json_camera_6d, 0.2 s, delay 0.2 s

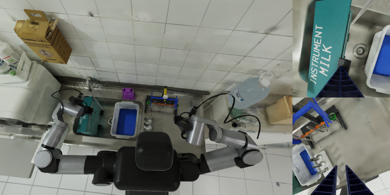R 207 157 912, 0 1 100, 82 57 0, 19. L -430 109 1082, -3 12 99, 99 -13 5, 0. Camera 1326, 1 -37 -93
{"right": {"position": [0.207, 0.157, 0.912], "rotation": [0.568, -0.823, 0.008, 0.823, 0.568, 0.001], "gripper": 0.019}, "left": {"position": [-0.430, 0.109, 1.082], "rotation": [-0.135, -0.984, 0.114, 0.990, -0.131, 0.048], "gripper": 0.000}}

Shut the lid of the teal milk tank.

{"right": {"position": [0.207, 0.157, 0.912], "rotation": [0.569, -0.822, 0.008, 0.822, 0.569, 0.001], "gripper": 0.018}, "left": {"position": [-0.419, 0.116, 1.097], "rotation": [-0.131, -0.984, 0.118, 0.991, -0.127, 0.049], "gripper": 0.000}}
